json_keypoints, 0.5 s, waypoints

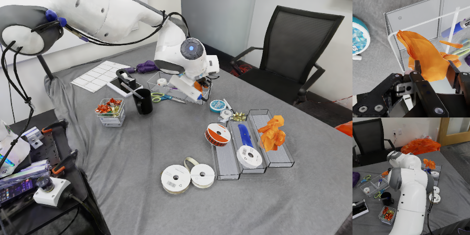R 798 -112 115, 47 46 -75, -29 89 35, 39. Camera 275 -732 627, 39 63 -67, 82 -57 -6
{"arm": {"points": [741.2, -166.6, 205.2, 806.5, -138.3, 104.2, 789.1, -85.5, 125.1]}}

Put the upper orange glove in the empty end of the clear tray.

{"arm": {"points": [742.2, -163.4, 198.9, 804.2, -119.8, 105.2, 798.2, -100.9, 112.5]}}
